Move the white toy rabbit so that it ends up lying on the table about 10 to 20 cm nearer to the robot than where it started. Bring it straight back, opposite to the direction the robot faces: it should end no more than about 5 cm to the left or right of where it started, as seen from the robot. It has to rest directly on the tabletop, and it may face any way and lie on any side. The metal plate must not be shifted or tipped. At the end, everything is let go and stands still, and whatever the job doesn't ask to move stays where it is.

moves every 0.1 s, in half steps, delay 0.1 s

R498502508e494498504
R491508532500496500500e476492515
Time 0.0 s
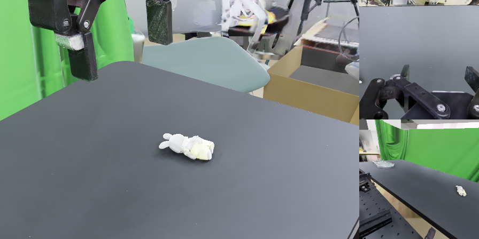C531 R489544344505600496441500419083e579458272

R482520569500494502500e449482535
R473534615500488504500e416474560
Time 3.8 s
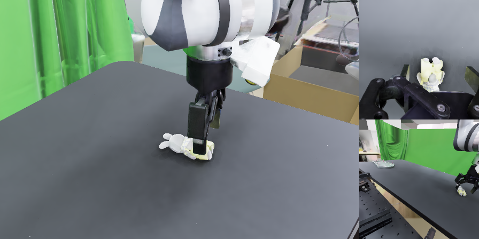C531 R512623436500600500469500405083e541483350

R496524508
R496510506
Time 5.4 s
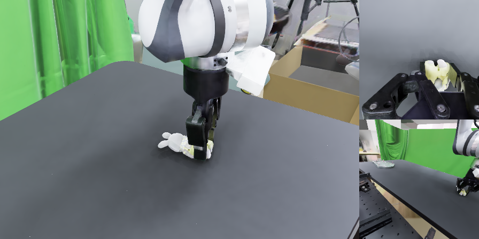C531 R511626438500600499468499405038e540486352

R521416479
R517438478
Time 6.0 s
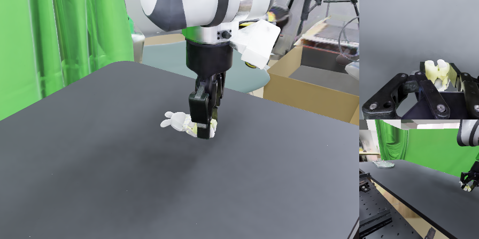C531 R513616437501600499468500405037e542480347

R508488486
R506486492
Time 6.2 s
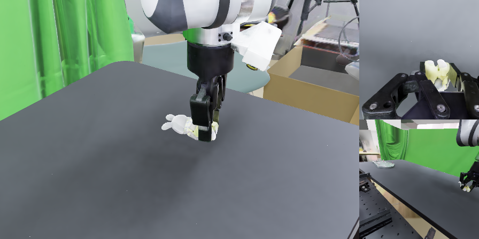C531 R513616436501600499468499405037e542480347

R504490498
R504496500
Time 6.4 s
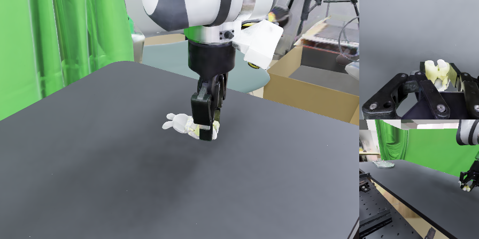C531 R513615435501600499468499405037e542479346

hold
R500504504
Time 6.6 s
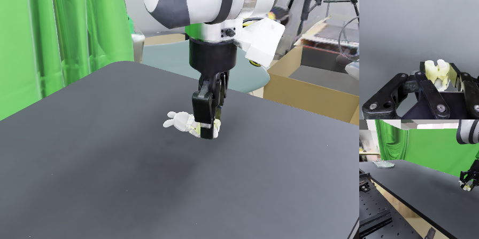C531 R514614435501600499468499405037e542478345

R498506506
R496504506
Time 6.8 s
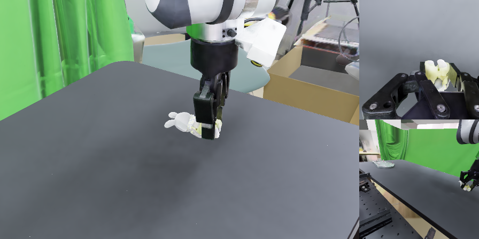C531 R514614435501600499468499405037e542478345

R496504506
R496504506
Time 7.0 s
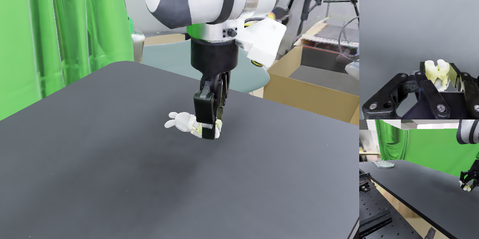C531 R514614435501600499468499405037e543478345

R496504504
R496504504
